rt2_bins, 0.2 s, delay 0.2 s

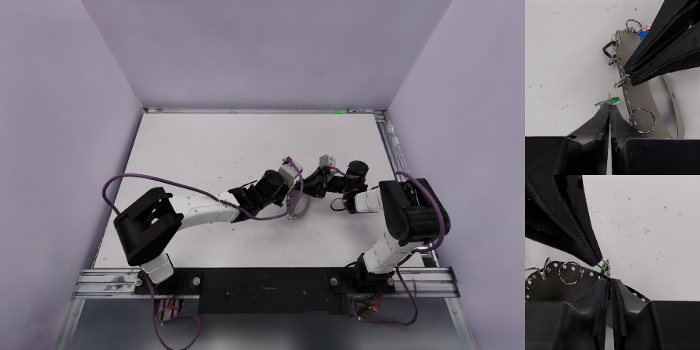R 295 -119 110, 18 98 -6, 98 -18 -6, 2. L 285 -73 107, 63 -59 -51, -69 -72 -1, 3. Camera -110 11 854, 52 -1 -86, -1 -100 0

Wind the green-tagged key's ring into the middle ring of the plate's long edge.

0 128 128 128 128 128 128 255 128 127 128 128 128 129 255
